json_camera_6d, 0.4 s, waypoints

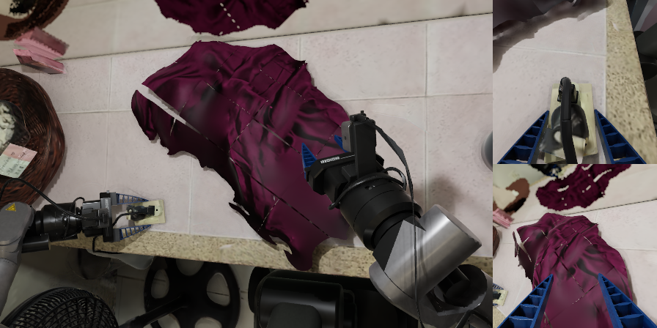R 134 -33 697, -28 -55 79, 96 -23 18, 59. L -257 125 995, 94 -8 33, 13 98 -13, 58. Camera 866, -34 -8 -94
{"right": {"position": [0.134, -0.033, 0.697], "rotation": [-0.086, -0.806, -0.586, 0.956, -0.232, 0.178], "gripper": 0.059}, "left": {"position": [-0.257, 0.125, 0.995], "rotation": [0.313, -0.161, -0.936, 0.127, 0.984, -0.127], "gripper": 0.058}}

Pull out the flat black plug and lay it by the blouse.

{"right": {"position": [0.133, -0.033, 0.697], "rotation": [-0.086, -0.806, -0.586, 0.956, -0.231, 0.178], "gripper": 0.059}, "left": {"position": [-0.235, 0.130, 0.986], "rotation": [0.312, -0.154, -0.938, 0.105, 0.986, -0.127], "gripper": 0.040}}
